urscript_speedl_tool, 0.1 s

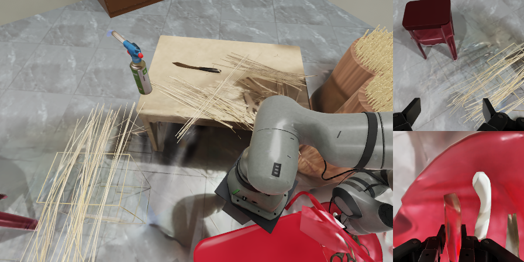R 583 1040 106, 0 100 1, 92 1 -38, 24. L -497 418 -85, -38 88 29, 61 0 79, 88. Camera 1219, 0 86 50, 100 0 0

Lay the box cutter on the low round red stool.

speedl(in_tool([0.001, -0.002, -0.004, -0.02, -0.03, 0.01]), a=5) # right
rq_move(144) # right
speedl(in_tool([0.000, 0.000, 0.000, 0.00, 0.00, 0.00]), a=5) # left
rq_move(0) # left
